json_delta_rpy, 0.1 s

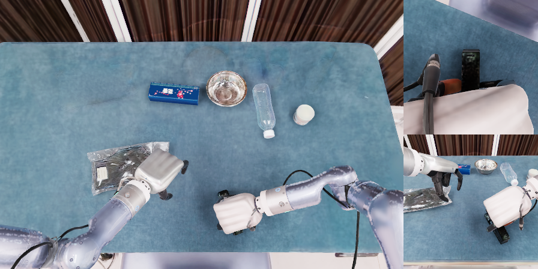R 289 -103 34, 1 -4 -100, -35 94 -4, 26, tips 2 94 116, -10 119 147, -15 76 83, -32 81 78, -49 78 72. L 365 49 105, -23 -38 -90, 87 -49 -2, 59, tips 8 84 129, 24 134 145, 24 81 83, 41 86 74, 58 82 68. Camera 222 -20 843, 35 0 -94, 0 -100 0

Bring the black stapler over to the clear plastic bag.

{"right": {"position": {"x": -2.7, "y": 0.9, "z": -0.8}, "rotation": {"roll": 0.0, "pitch": 0.1, "yaw": 2.0}, "grip": 0.00}}
